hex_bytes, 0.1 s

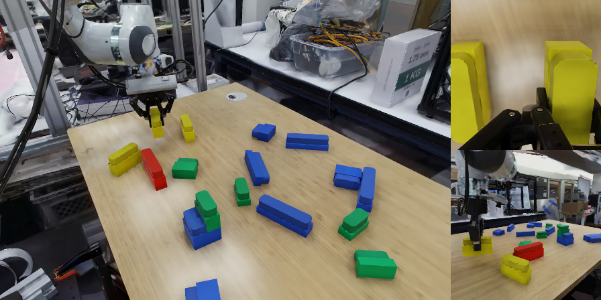R -242 437 829, -3 100 3, -97 -2 -25, 32. Camera 512, -3 56 83, 100 5 0

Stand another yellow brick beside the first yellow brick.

7F080782C800800800FFD
